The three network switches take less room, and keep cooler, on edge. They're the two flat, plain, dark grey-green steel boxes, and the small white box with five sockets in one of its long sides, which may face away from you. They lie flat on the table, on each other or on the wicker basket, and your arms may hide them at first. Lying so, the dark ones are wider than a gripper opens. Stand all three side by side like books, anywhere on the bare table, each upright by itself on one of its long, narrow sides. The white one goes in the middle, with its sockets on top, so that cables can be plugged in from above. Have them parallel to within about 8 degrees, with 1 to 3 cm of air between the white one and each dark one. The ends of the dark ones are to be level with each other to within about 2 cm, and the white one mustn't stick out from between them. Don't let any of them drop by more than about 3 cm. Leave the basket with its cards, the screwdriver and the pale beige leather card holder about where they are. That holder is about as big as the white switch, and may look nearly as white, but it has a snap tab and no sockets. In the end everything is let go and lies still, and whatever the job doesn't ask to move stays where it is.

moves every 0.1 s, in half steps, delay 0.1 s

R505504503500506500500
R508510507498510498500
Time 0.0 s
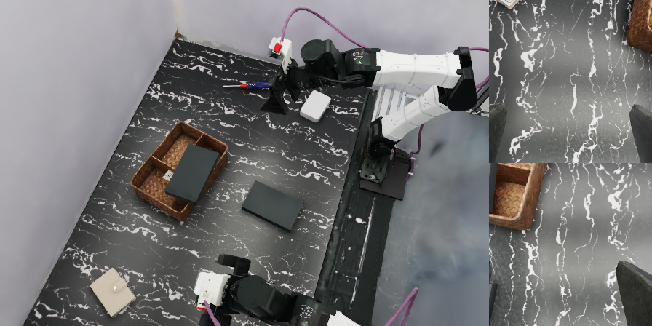C563 R511724419415548523531510595090 L477732299418543537527473592091

R518522515495524497500
R528528525495536497500
R538534533493550495500
R545536539491558496500
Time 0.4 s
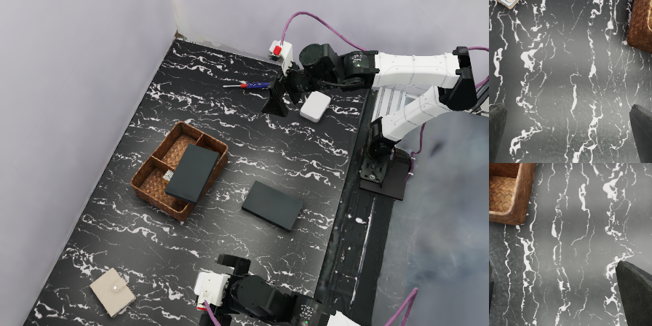C563 R513729421420552530540510591090 L477732299418543537527473592091

R549536545491564498500
R553540548491568498500
R556542549493568497500
R556542549493570497500
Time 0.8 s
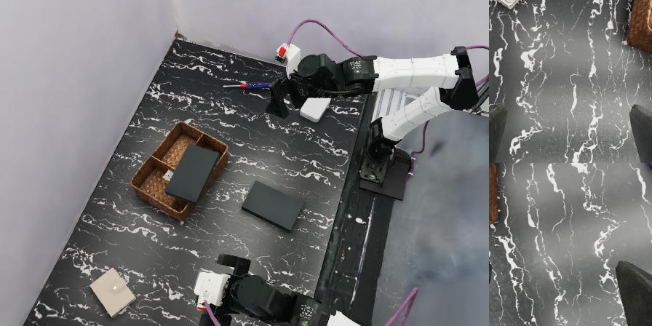C563 R520736425432557547563512577090 L477732299418543537527473592091

R556542549493570495500
R556546549495570495500
R557552547494570491500
R560552548496570493500
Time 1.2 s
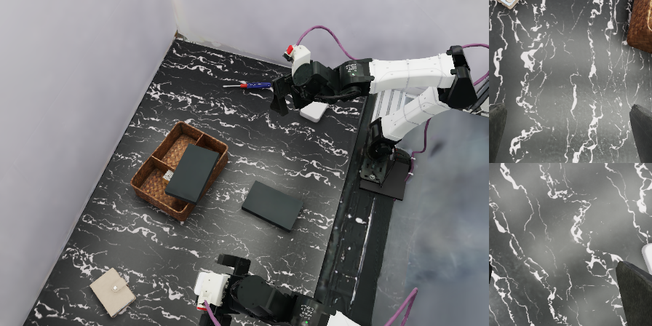C563 R525742430447561559580513558090 L477732299418543537527473592091

R564550547496570493500
R564546549498570492500
R566546549498570492500
R566544551500570490500
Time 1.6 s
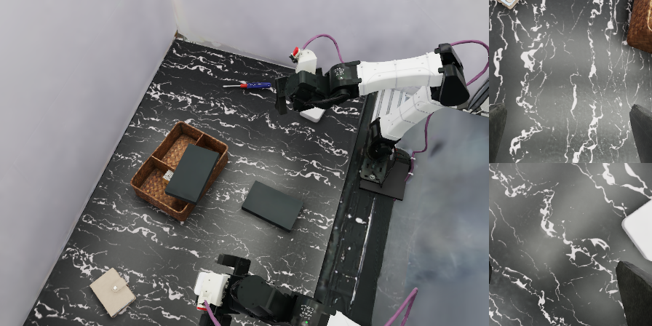C563 R531750434468566567594512533090 L477732299418543537527473592091

R566540551500570492500
R564536549502568491500
R562530548503568493500
R559528546503566493500
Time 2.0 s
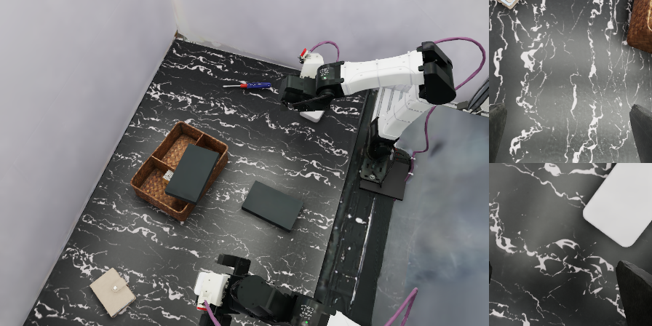C563 R539760439494572569600506503090 L477732299418543537527473592091

R555522545505562493500
R548514541505556495500
R540508534505546495500
R533502528505538497500
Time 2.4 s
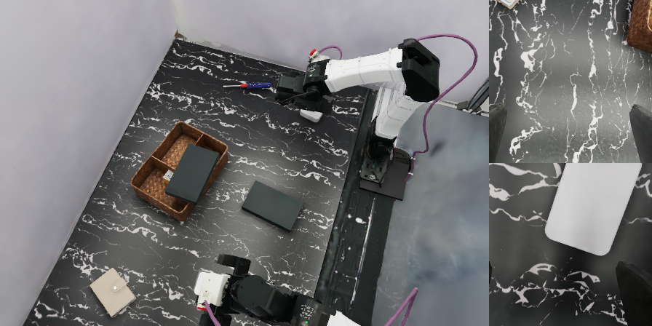C563 R546767444516573566597502475090 L477732299418543537527473592091

R527500523505532497500
R523498520505526495500
R522498516503522495500
R522496516503520493500
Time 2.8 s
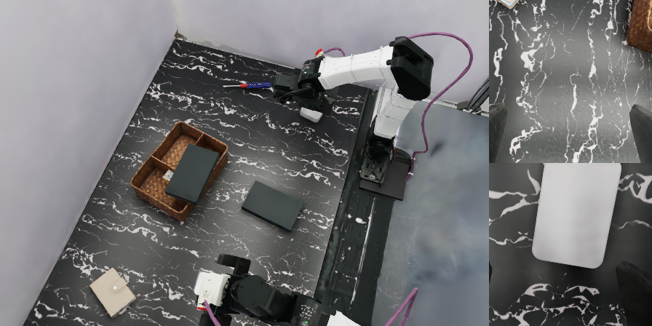C563 R550769447526573563592501461090 L477732299418543537527473592091

R521496514501520494500
R521498514501520494500
R517496511501516494500
R514490507503510493500
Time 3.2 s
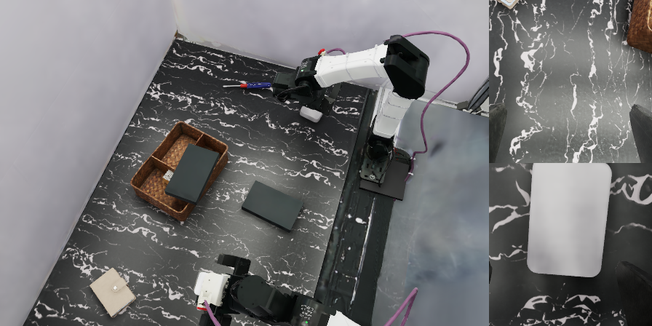C563 R552771449532573560588501453090 L477732299418543537527473592091

R511486504503506493500
R509484504503504495500
R509484504503504493500
R509486504503504493500
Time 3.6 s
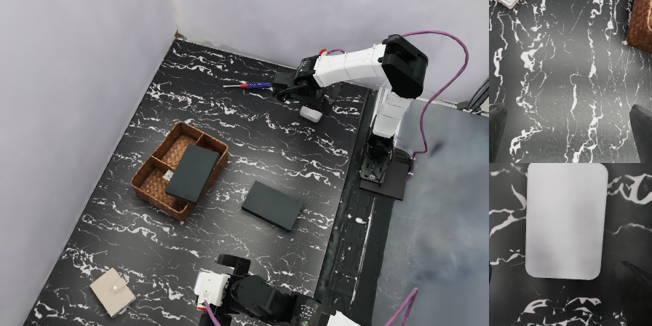C563 R552771449533573560587501451090 L477732299418543537527473592091

R509488504503504493500
R511492504503502495500
R509494504
R505496505
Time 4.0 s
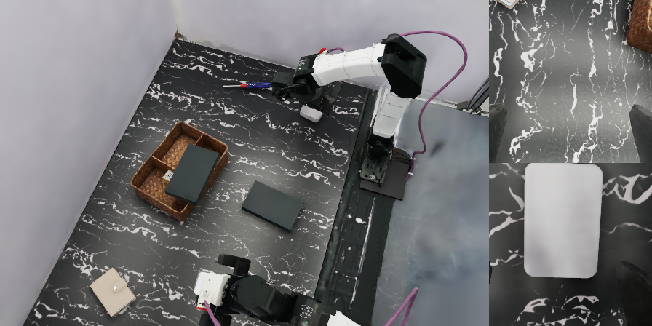C563 R552770449535573559587499450090 L477732299418543537527473592091

R503496505
R501496506
R499496504
R499498504
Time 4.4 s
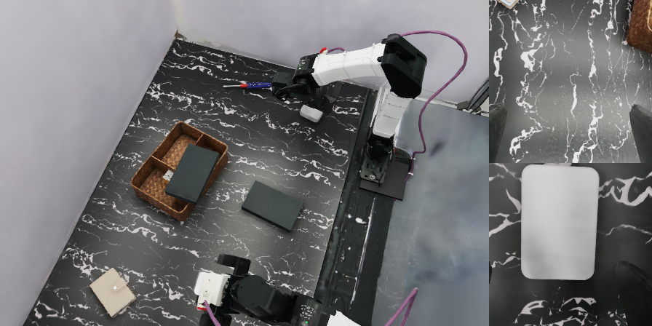C563 R553770449536572559587498450090 L477732299418543537527473592091

hold
hold
hold
hold
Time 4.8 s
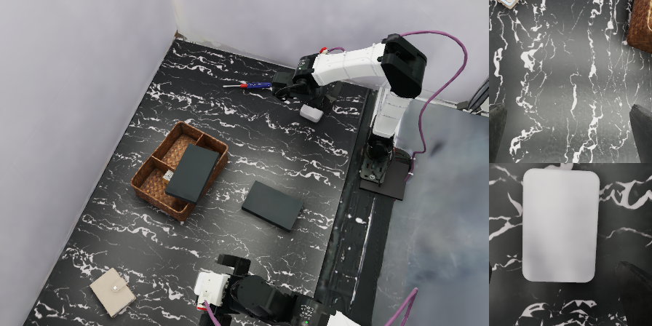C563 R553770450536571560587499450090 L477732299418543537527473592091

R500506500
R502514502
R505530505498502500500
R512546508
R511542506
R509546504
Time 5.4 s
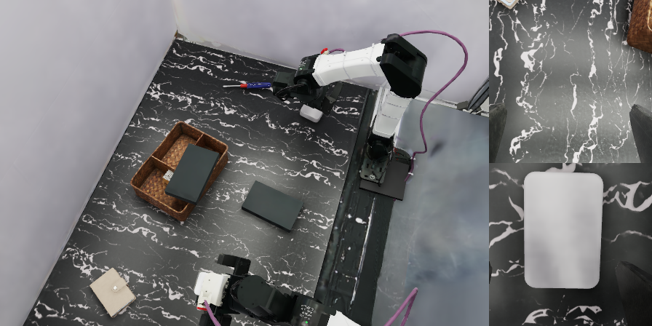C563 R554772451535572560586501448090 L477732299418543537527473592091

R505544503497498497500
R507546503
R509540502
R506536501
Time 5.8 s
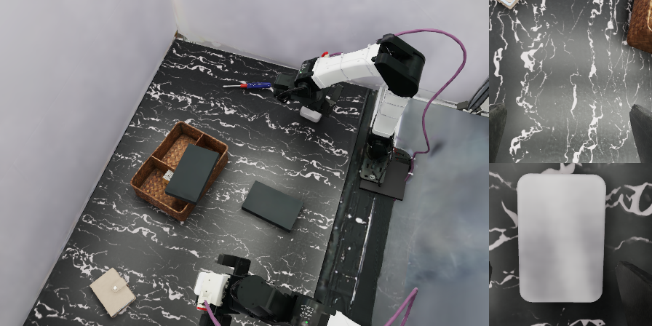C563 R554777452536572560585501448090 L477732299418543537527473592091

R506532501
R508534498497498495500
R510532498497500495500
R510530498497498495500
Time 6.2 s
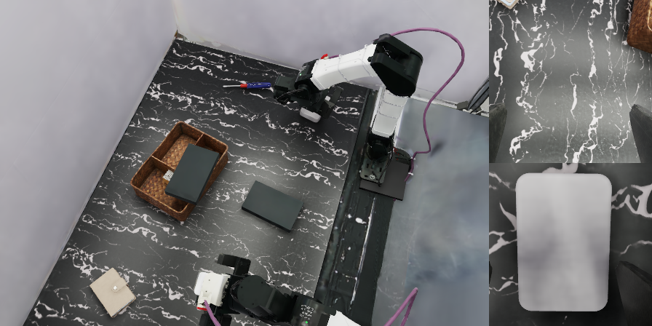C563 R554780452535572560585502448090 L477732299418543537527473592091

R510528498497498495500
R509524496497498495500
R509522496496498493500
R509518496496498493500
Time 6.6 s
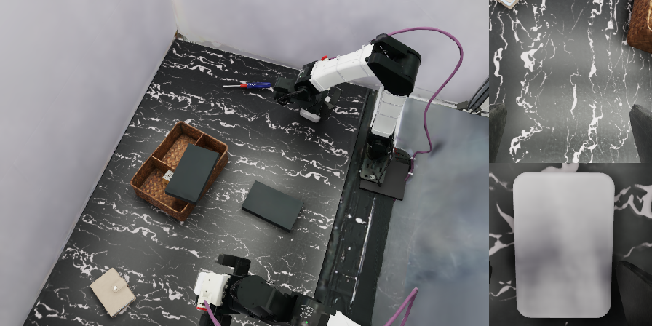C563 R554781452535572560585502447090 L477732299418543537527473592091

R509518496496498493500
R509516494496498493500
R509514494497498495500
R509514494497498495500
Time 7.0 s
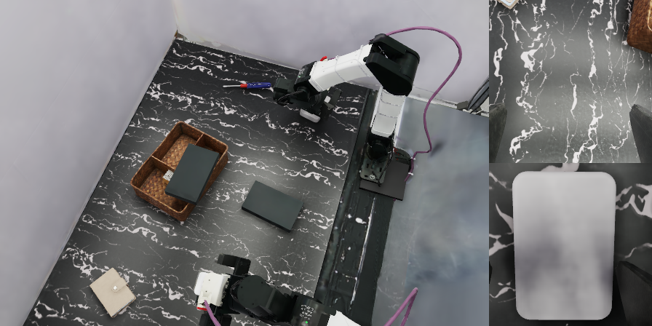C563 R554783452536572559585501447090 L477732299418543537527473592091

R507508496
R502504498
hold
hold
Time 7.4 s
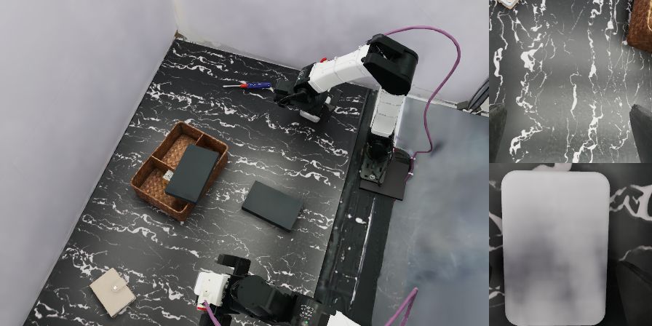C563 R555783452537572559585499448090 L477732299418543537527473592091

hold
R500500498500500500460 L501502504500504502500
R500500498500500500460 L504504507499510504500
R500488500500500500460 L508510517498520511489
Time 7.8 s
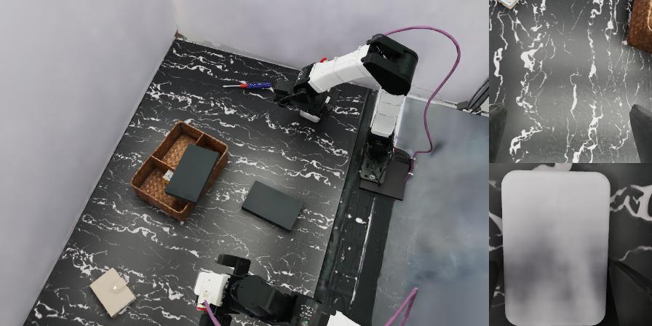C563 R555784452537572559585499448067 L477733299418544537527473592091

R502476500500500500460 L510510526498532517489
R499448494498498500460 L512506536498544527492
R494422489496494501460 L511498543499552533500
R480404476491482506490 L510494547498556537491
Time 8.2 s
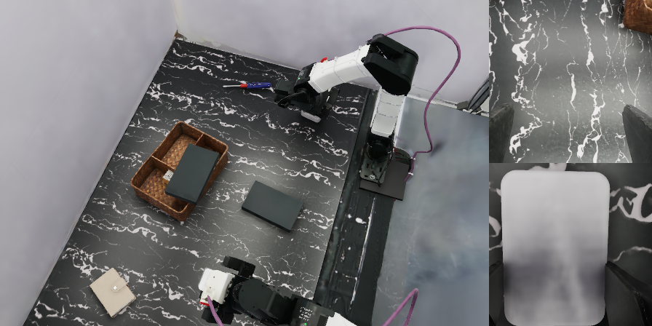C563 R556781452538572559586497448067 L480739302423542547541476588080

R470400464486474509490 L513490550498558539491
R467416442477462509490 L514488552499560541493
R464432428469456507490 L515488552501562541500
R462442422465452508490 L515492550501562541491
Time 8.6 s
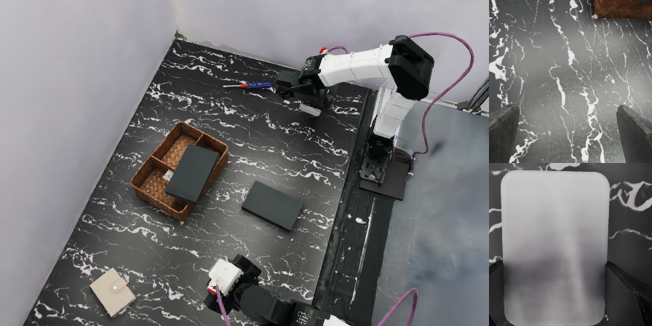C563 R552769447526576560592499462067 L482742307432535565564484575072

R460446419463450508490 L515496552501562541491
R455446418463448510490 L519500551499564541493
R453448416462446512490 L521500551499564541500
R451450415462446512490 L521498549499562541492
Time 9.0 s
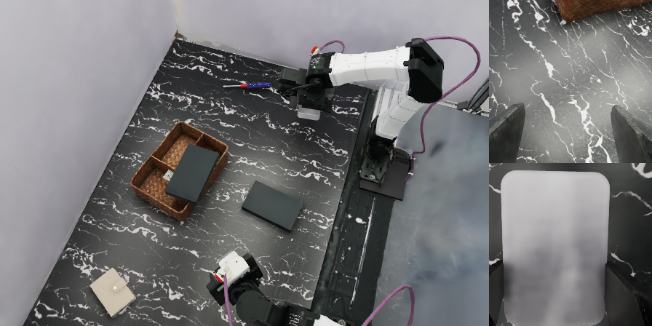C563 R547763438513583554598497481067 L484744313445529579580493559063

R452450414462446514490 L523500548499562541492
R450452413462446514490 L526502545498562539494
R450452411463446516490 L528506545500562539500
R450454411461446517490 L530506545500564539500
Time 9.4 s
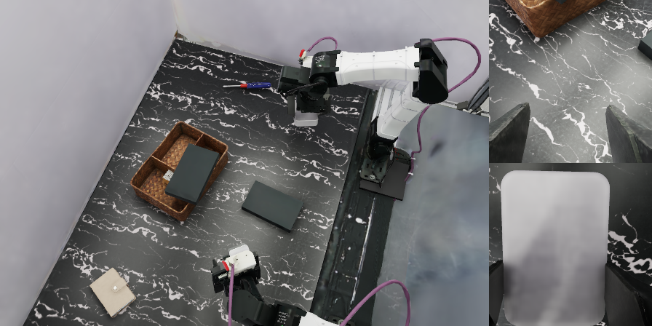C563 R541759428499590543600498506067 L486747319463525590593506536056

R448454411461444519490 L530504545500564539500
R447456409461444519490 L530502545500564539500
R447456409462444521490 L529494547503564540500
R444460406462444521490 L533496548502566536500
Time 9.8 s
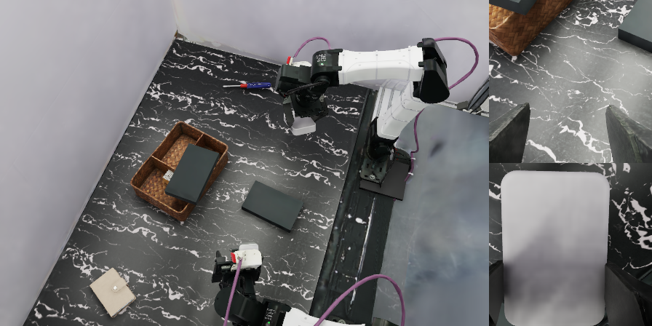C563 R536755417487596525595504532067 L488751324486523596597522509056

R441462407460444521490 L537506545499566533500
R437466407460444521490 L540512542498566529500
R434466406460442523490 L543516540498566527500
R434468406458442524490 L549520534499562523500
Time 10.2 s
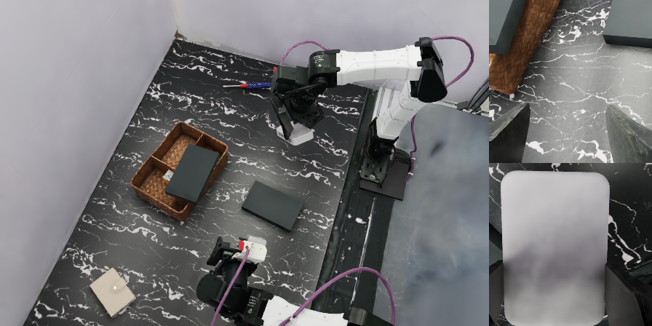C563 R532754408482598509586512549067 L489753330506526596592536485056

R434466404458442525490 L552520530500560520500
R434466404458442525490 L550514522501550514500
R433468402457442528490 L547506516504542507500
R435468400457442528490 L541498507506528501500
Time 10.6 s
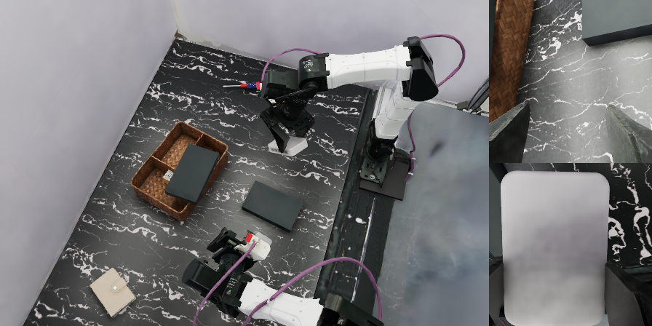C563 R526754398479597490572522566067 L492757335525533591580546462056

R435470402455442528490 L536490504507518496500
R435470402455442528490 L529486504508512492500
R435470402455442528490 L524484505508510490500
R437470399455442528490 L522484505508508490500
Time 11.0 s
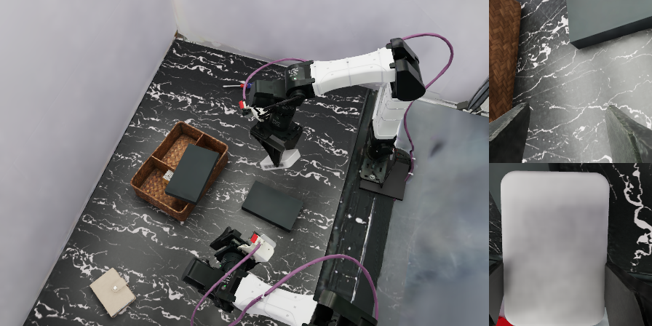C563 R520757386481593468551537577067 L494758335530535589575548455056

R439472399453442529490 L520482508508508490500
R441474398451442527490 L518484506508506490500
R443476400451442527490 L511486506507504492500
R445478399451442527490 L507492503505502493500
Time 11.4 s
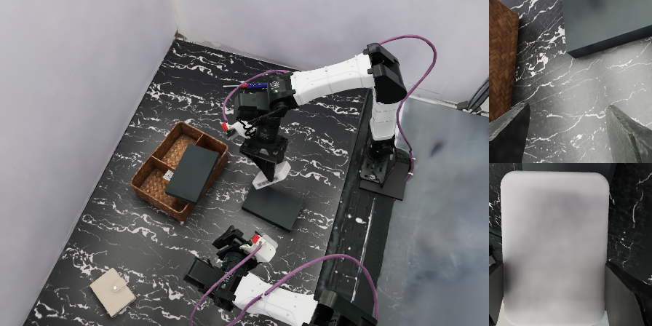C563 R514760376488586451531550581067 L496757336533531589575548455056

R449478401451442527490 L502498502
R462468420456456524490
R465468426458460522490
R469466433460464521490
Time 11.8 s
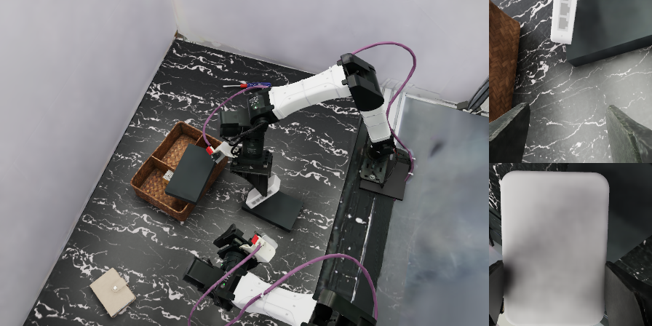C563 R509763367495580440513560579067 L497756336535529589576547455056

R467466434461464519490
R478468439465470516490
R486466444468474511490
R489462451468478511490
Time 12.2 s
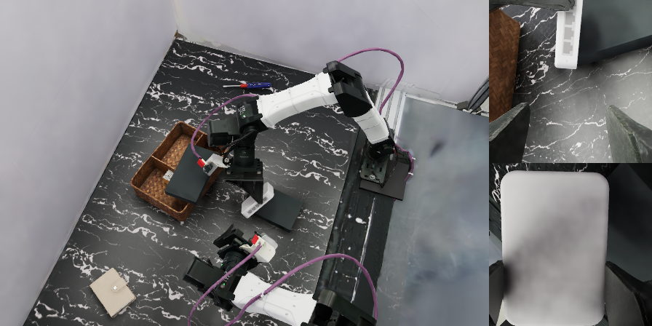C563 R505766362501574433500567574067 L497756336535529589576547455056

R485460452470478511490
R486464454469480509490
R490464455471480508490
R493462459471484506490
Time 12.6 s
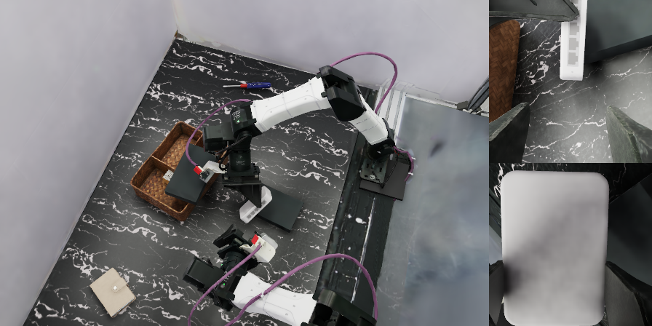C563 R503767359504571430493570571067 L497756336535529589576547455056

R493460461473486506490
R493458461473486506490
R492458463473488506490
R494458464475490506490
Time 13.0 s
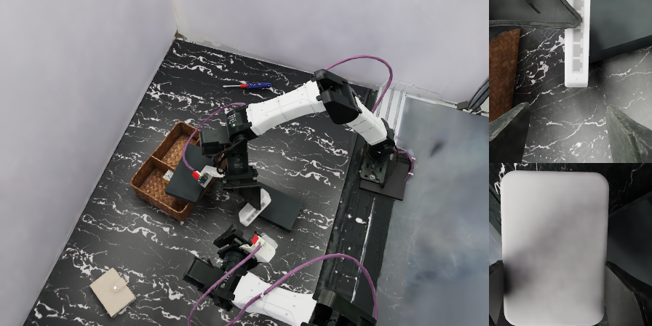C563 R503767357507570429489572569067 L497756336535529589576547455056

R497458468477494505490
R497456470477494505490
R496456470477496505490
R497456470477496505490
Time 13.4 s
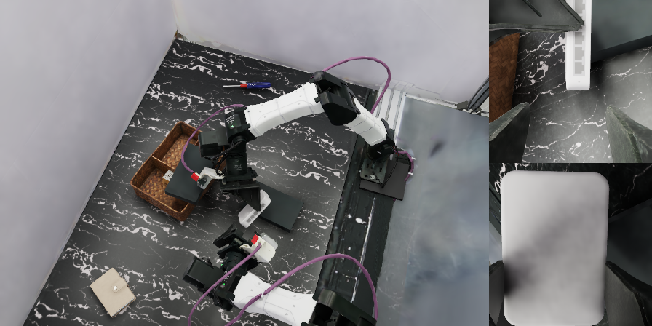C563 R503767357507569428488572568067 L497756336535529589576547455056

R496458472479496505490
R497462476482496504490
R497468484484498503490
R500480492490498502490
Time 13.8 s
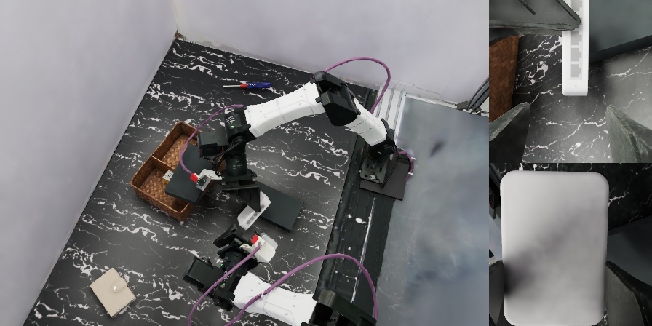C563 R502764354507565424486576564067 L497756336535529589576546455056

R505492497
R504496501
hold
hold
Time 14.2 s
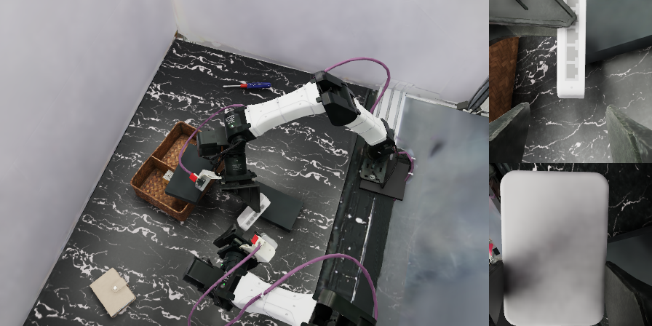C563 R502762353508562422486578560067 L497756336535529589576546455056

hold
hold
hold
hold
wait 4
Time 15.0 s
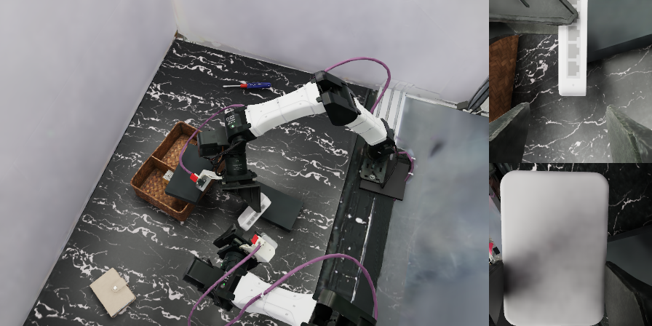C563 R502762353508562422486578560067 L497756336535530589576546455056

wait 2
R498504500
R498504500
R498504500 L504502507
R498504502 L505504513
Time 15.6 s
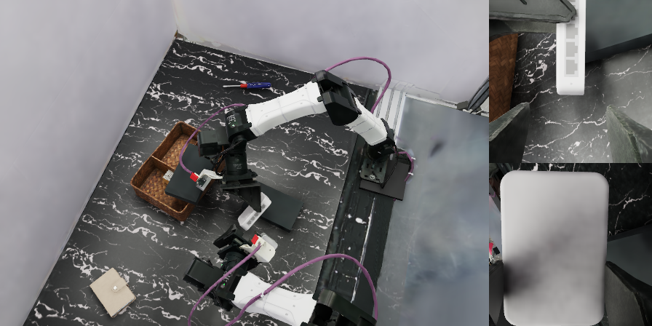C563 R503762353508562422485578560067 L497756336535530589576546455056

R498504502 L511510530
R498504500 L514510544
L509504539
L502498538504498507500
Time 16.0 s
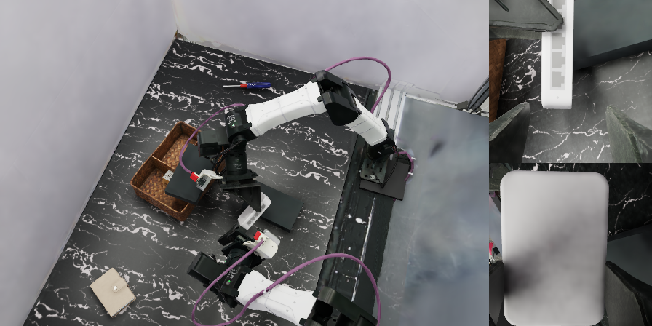C563 R503762353508562422485578560067 L501760340537530588577543453056

L496492536504496509500
L499494535504496509500
L499492533504498507500
L496488528504498509500
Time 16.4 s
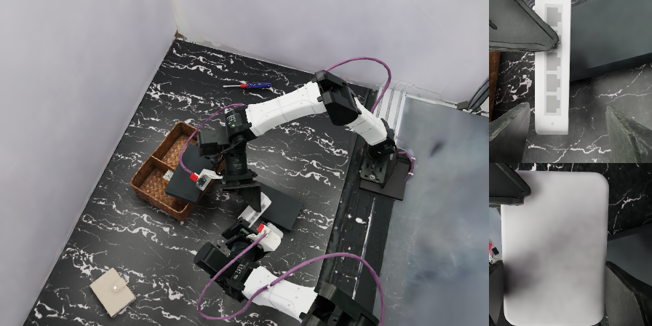C563 R502762353508562422485578561067 L502762343536531588577543453056

L493486526506498509500
L497490525504498507500
L499494523503498505500
L498494521503498505500
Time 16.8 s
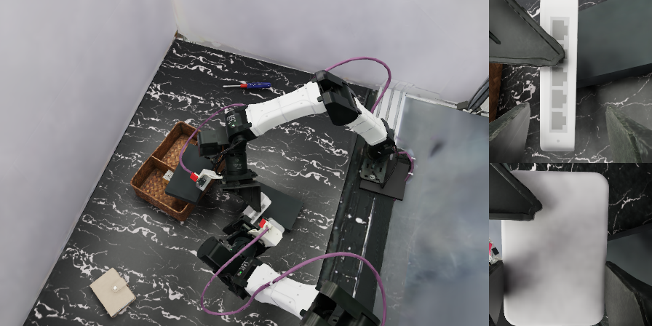C563 R502762353508562422485578561067 L502762346535531588577544454056

L498494519503498505500
L497494515503498505500
L495494513503500505500
L494494510503500505500
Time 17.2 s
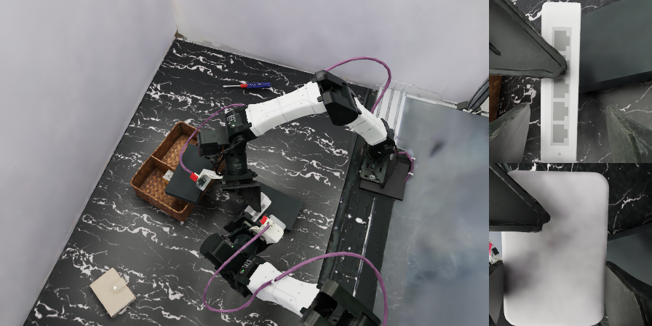C563 R502762353508562422485578561067 L503762348534531589578544455056

L494494510503500505500
L494494510503500505500
L494494510503500505500
L495494507
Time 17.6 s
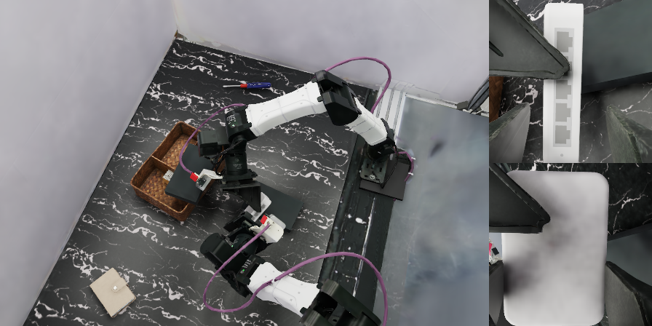C563 R502762353508562422485578561067 L502762348534531589577545455056

L497496505
L497498503
hold
hold
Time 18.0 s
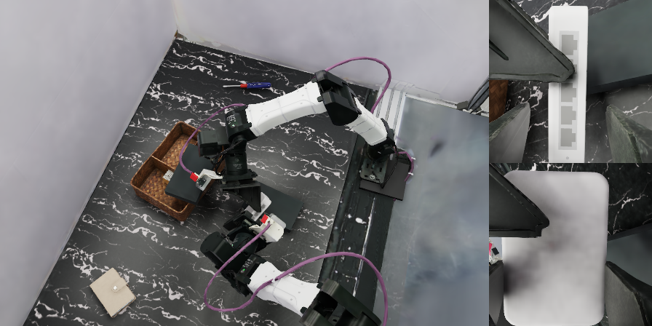C563 R502762353508562422485578561067 L502761349534530589577546455056

hold
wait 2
L500496500500500500460
L500496500500500500460
L500496500500500500460
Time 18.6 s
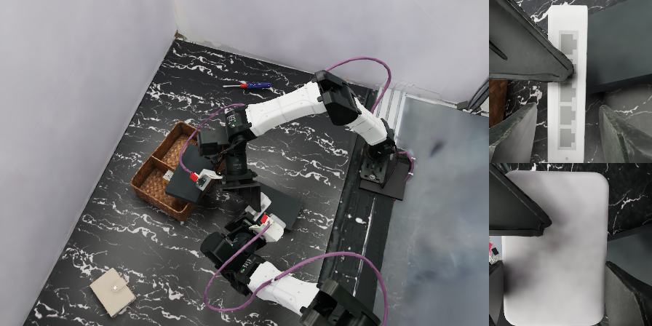C563 R502762353508562422485578561067 L502762349534530589577546455034

L500498500500500500477
L500498500500500500478
L500498500500500500478
R500500500500500500524
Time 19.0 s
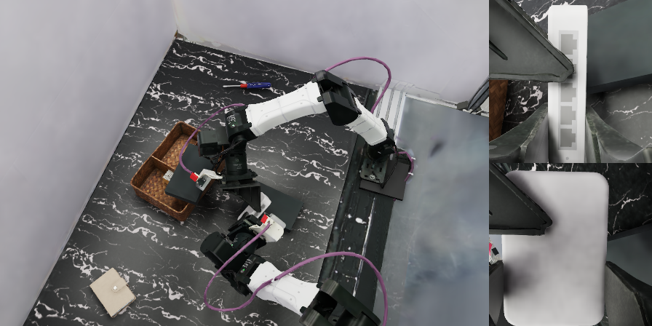C563 R502762353508562422485578561067 L502762349534531589577546455023

R500500500500500500524
R500500500500500500524
hold
hold
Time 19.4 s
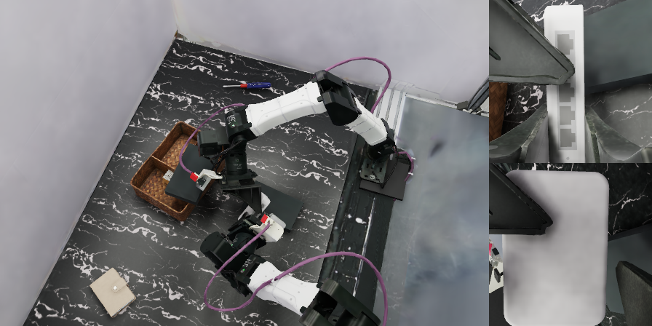C563 R502762353507562422485578561090 L502762349533531589577546455022

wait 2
R500494508
R499488515
R495474534
R494460548
R479448562501506504479
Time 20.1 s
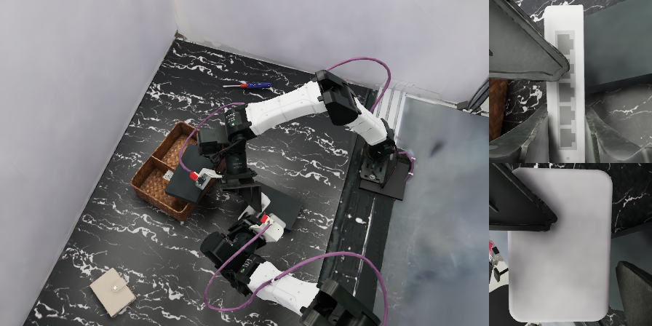C563 R502760354507562422485578561090 L502762349533531589577546455022

R470446568503510505479
R477458552503508505484
R464462541506510509474 L496492499500498500490
R455470537509514512475 L489488498500494498490
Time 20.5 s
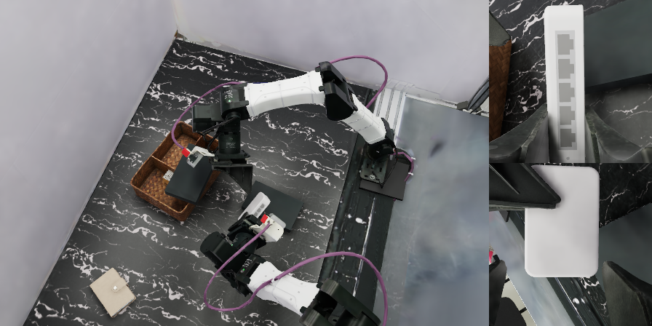C563 R495751363499562422483577562067 L502762349533531589577546455022

R439470538511518514482 L485484499499492496490
R425472543512524518473 L474476495497484495490
R412476546513528520475 L463466492496476493490
R410484546513528520481 L455458489496470493490
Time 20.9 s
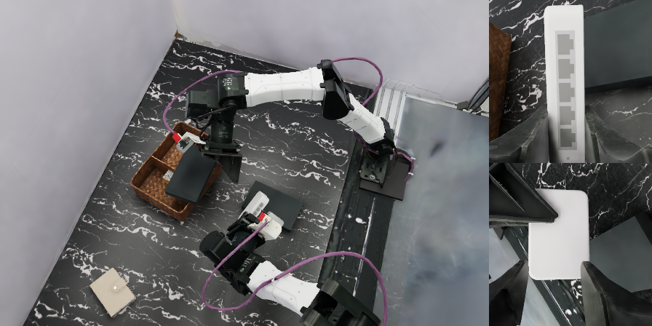C563 R485745368485565425481572566021 L501760349532531590580541457022

R404494546513530522479 L444450488496466493490
R400500547512530526480 L433446486496460493490
R404504546512530526488 L430448487496460493490
R397508545512532528500 L431454484494458491490
